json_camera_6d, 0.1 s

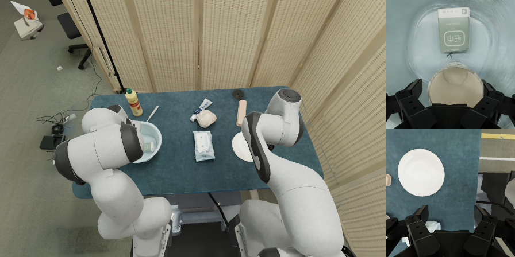R 303 64 933, 1 51 86, 7 86 -51, 70. L -352 84 1197, 0 51 86, 6 86 -51, 85. Camera 1141, 0 -51 -86
{"right": {"position": [0.303, 0.064, 0.933], "rotation": [0.998, -0.061, 0.027, 0.066, 0.856, -0.513], "gripper": 0.070}, "left": {"position": [-0.352, 0.084, 1.197], "rotation": [0.998, -0.050, 0.030, 0.059, 0.859, -0.509], "gripper": 0.085}}

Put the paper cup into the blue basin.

{"right": {"position": [0.303, 0.064, 0.934], "rotation": [0.998, -0.061, 0.027, 0.066, 0.856, -0.512], "gripper": 0.070}, "left": {"position": [-0.332, 0.060, 1.165], "rotation": [0.996, -0.063, 0.057, 0.083, 0.862, -0.500], "gripper": 0.085}}
